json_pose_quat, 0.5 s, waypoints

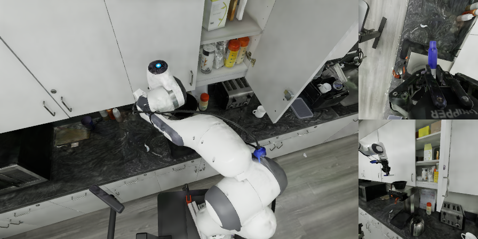R 494 247 631, 21 4 -98, 85 49 20, 19. Camera -89 198 1412, 55 -4 -84, -7 -100 0
{"arm": {"position": [0.494, 0.247, 0.631], "rotation": [0.082, 0.502, 0.858, 0.070], "gripper": 0.019}}

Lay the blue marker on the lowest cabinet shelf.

{"arm": {"position": [0.580, 0.078, 0.661], "rotation": [0.114, 0.549, 0.818, 0.127], "gripper": 0.000}}
